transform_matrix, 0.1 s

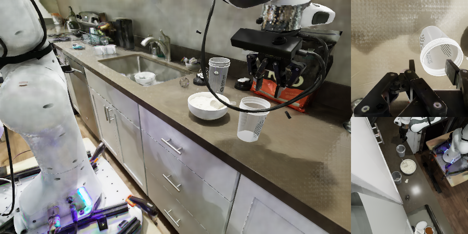R 490 -270 201, 22 3 -98, 1 100 3, 50. Camera -22 -479 411, 55 65 -52, 76 -65 0
matrix: -0.976 0.011 0.217 0.490 0.018 0.999 0.031 -0.270 -0.217 0.034 -0.976 0.201; gripper: 0.050

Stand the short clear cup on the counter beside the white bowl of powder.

matrix: -0.979 0.017 0.205 0.483 0.023 0.999 0.029 -0.269 -0.204 0.033 -0.978 0.206
